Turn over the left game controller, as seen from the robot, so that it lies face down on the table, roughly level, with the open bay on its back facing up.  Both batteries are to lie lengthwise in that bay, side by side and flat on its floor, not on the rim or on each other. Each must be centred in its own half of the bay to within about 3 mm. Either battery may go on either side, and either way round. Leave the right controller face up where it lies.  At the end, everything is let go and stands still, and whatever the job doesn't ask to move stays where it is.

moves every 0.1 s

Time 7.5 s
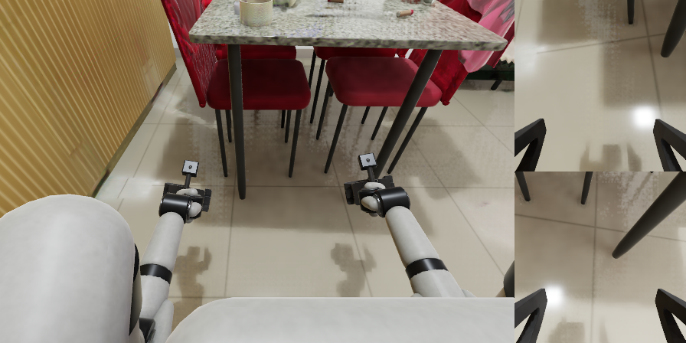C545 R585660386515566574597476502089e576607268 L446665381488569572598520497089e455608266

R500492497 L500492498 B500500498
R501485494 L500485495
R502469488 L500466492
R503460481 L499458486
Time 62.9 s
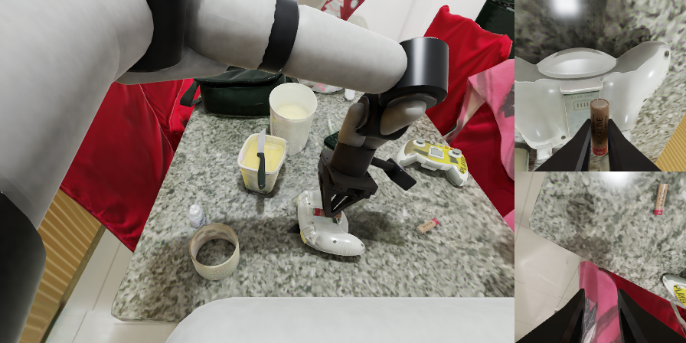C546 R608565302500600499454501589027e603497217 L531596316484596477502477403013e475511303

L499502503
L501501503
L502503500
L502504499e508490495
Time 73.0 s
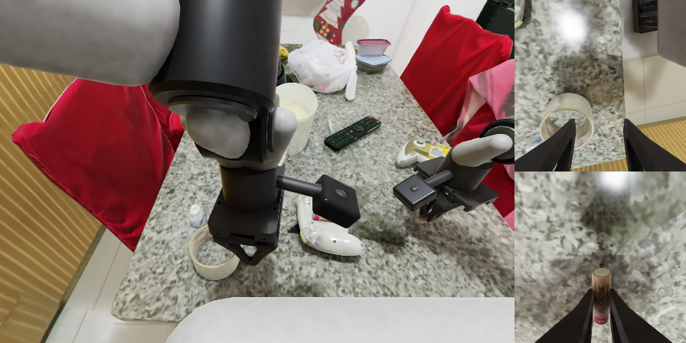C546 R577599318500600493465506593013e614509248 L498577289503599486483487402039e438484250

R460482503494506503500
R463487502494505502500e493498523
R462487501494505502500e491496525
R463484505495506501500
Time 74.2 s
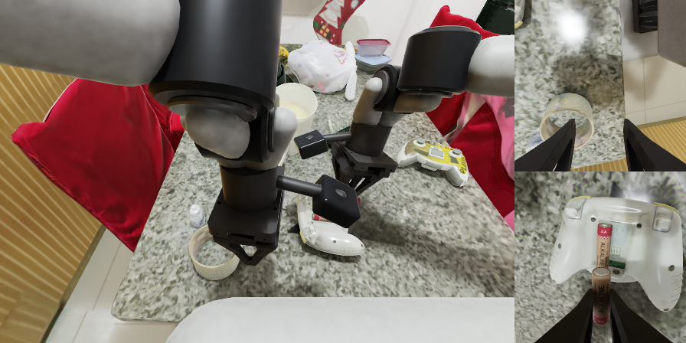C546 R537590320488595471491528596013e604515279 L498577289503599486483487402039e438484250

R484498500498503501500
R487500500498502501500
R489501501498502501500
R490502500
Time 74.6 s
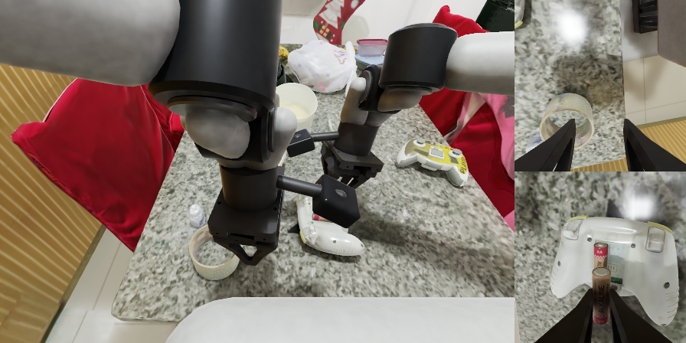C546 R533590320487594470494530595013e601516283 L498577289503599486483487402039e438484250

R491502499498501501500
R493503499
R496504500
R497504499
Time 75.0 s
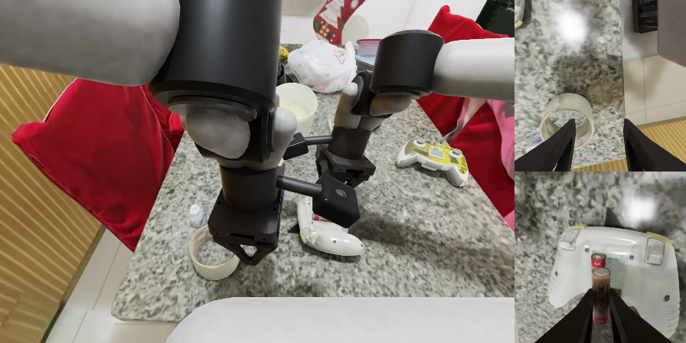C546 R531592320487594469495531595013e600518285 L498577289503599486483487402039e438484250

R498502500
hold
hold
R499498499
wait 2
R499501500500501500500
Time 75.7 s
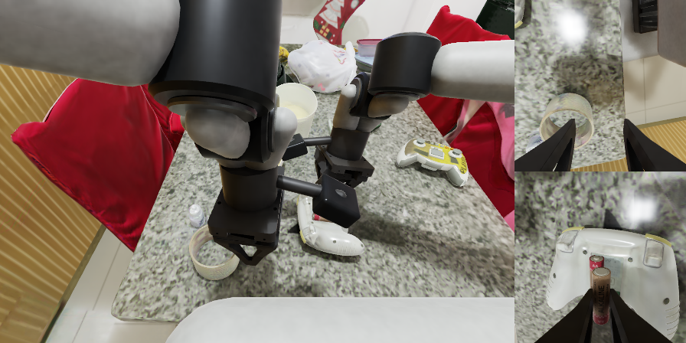C546 R531593320487594469495531595013e600519286 L498577289503599486483487402039e438484250

R499504501500502500500
R498506501500502501500
R499506501
R499503501500502501500
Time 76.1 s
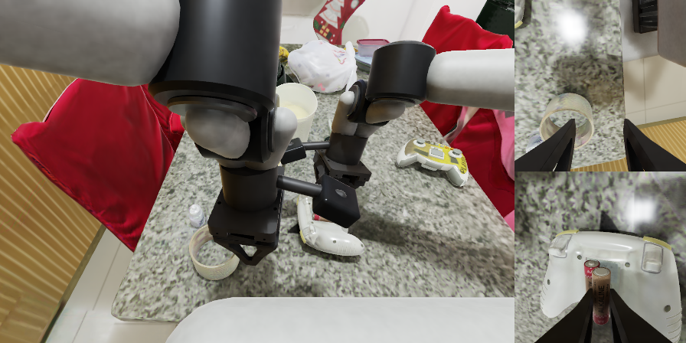C546 R530595320485594469497531595013e600521286 L498577289503599486483487402039e438484250

R499503501
R499504501
R501504501
R502504501
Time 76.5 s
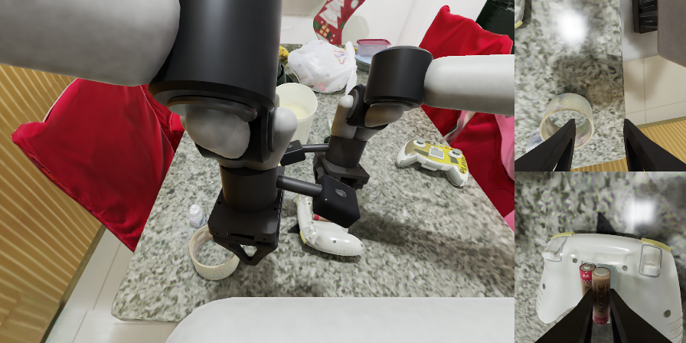C546 R530597321484594469498531595013e600522287 L498577289503599486483487402039e438484250

R502503501
R501504501
R501504501
R501505501
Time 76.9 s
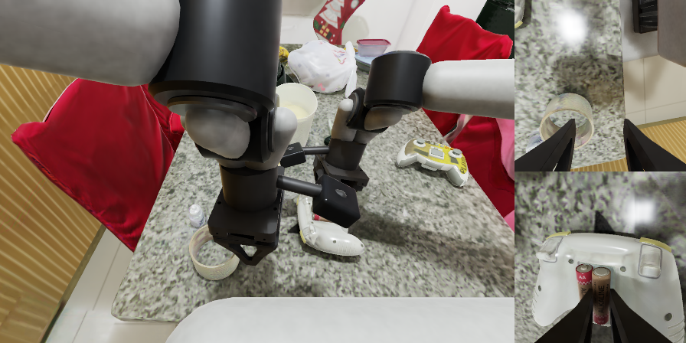C546 R530599321484594469498531595013e601523287 L498577289503599486483487402039e438484250

R500504501
R499504501
R499504500
R500500500
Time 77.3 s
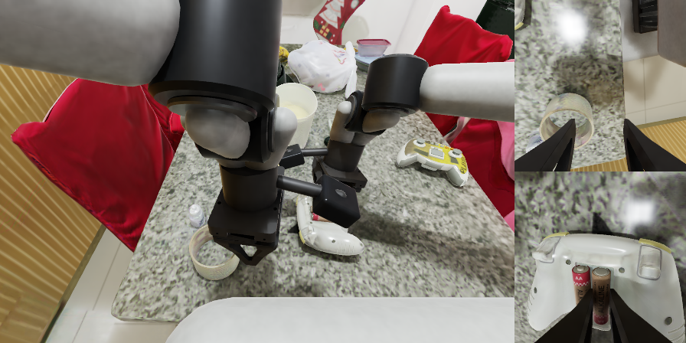C546 R530599321484594470498531595013e600523287 L498577289503599486483487402039e438484250

R500500500
hold
hold
R500500500500500500514
hold
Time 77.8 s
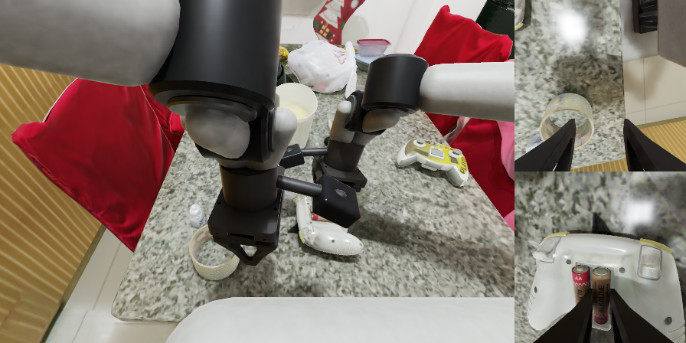C546 R530599321484594470498530595017e600523287 L498577289503599486483487402039e438484250

hold
R501502499500500500495
R501503499500500500494
R501502498499500500495
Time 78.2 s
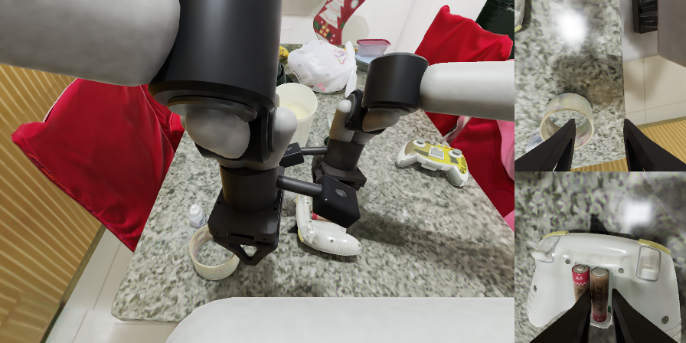C546 R530599322484594471498530596017e600523287 L498577289503599486483487402039e438484250

R501501498
R501502498
R501501498
R501501498
R501501498
R501502501
R501502505
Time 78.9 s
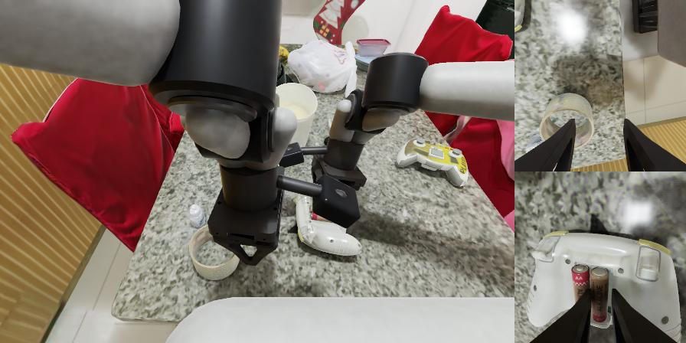C546 R530599322484594470498530595016e600523287 L498577289503599486483487402039e438484250

R502499505
R503495505
R504490506
R504485508
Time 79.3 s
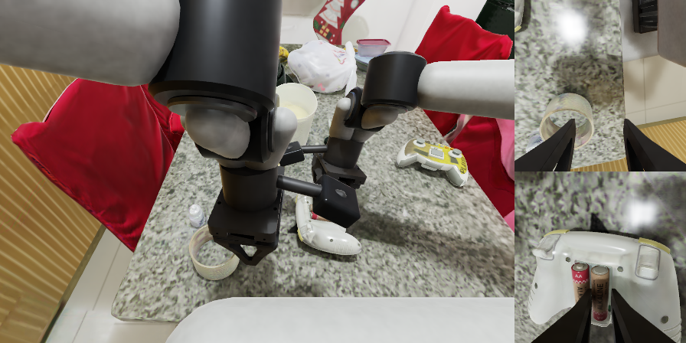C546 R530598322484593468497532595016e600523288 L498577289503599486483487402039e438484250

R502478506501500500512
R501475505502500500512
R500470504502500500519
R499467501501500500513
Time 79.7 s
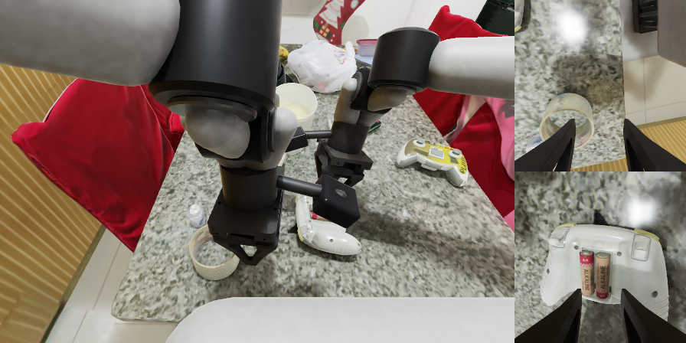C546 R531591324484594468498532595035e600519286 L498577289503599486483487402039e438484250

R499476501501500500508
R500488502
R500495500
R500496499
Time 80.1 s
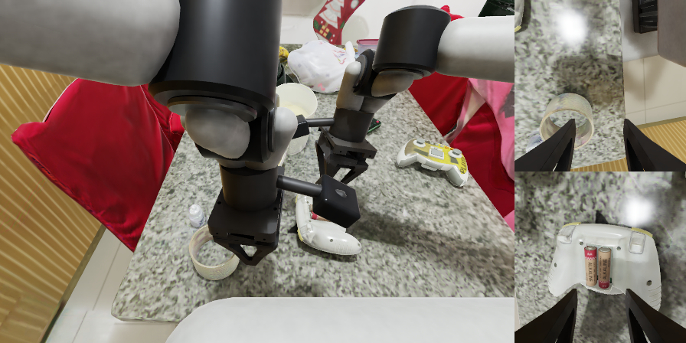C546 R531587324484594470498530595039e600516285 L498577289503599486483487402039e438484250

R500496499
R500496499
R499496499
R499497500
R499498500
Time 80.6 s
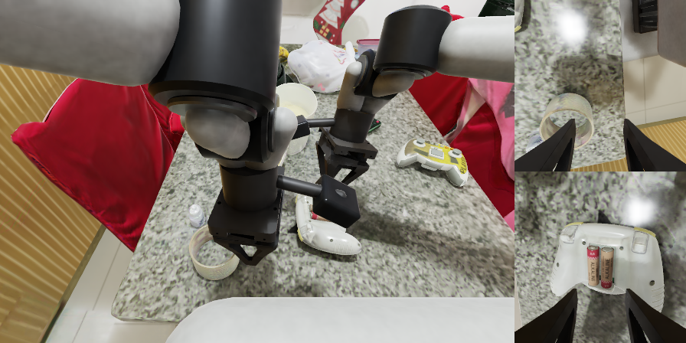C546 R531587324484594469498531595039e600516285 L498577289503599486483487402039e438484250

hold
hold
hold
hold
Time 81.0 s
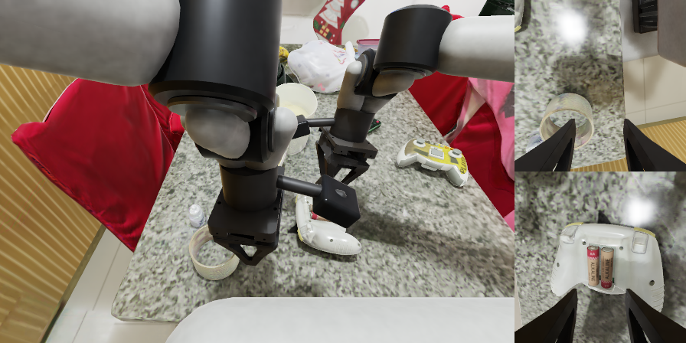C546 R531587324484594469498531595039e600516285 L498577289503599486483487402039e438484250

hold
hold
hold
hold
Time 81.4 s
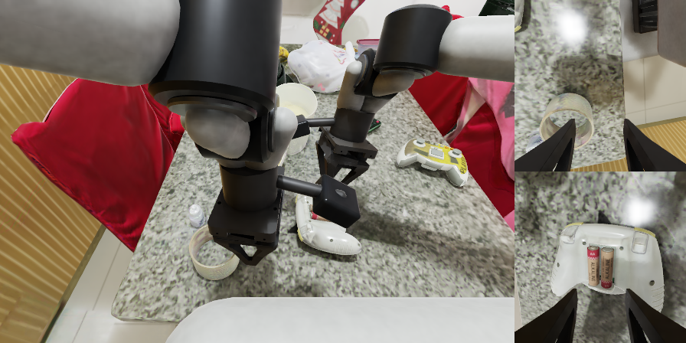C546 R531586324484594469498531595039e600516285 L498577289503599486483487402039e438484250

hold
hold
hold
hold
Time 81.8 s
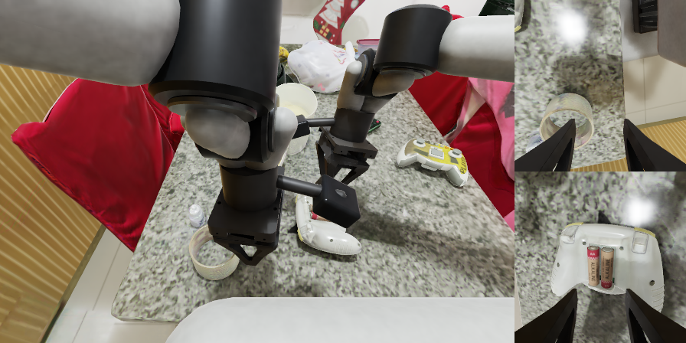C546 R531586324484594469498531595039e600516285 L498577289503599486483487402039e438484250

done
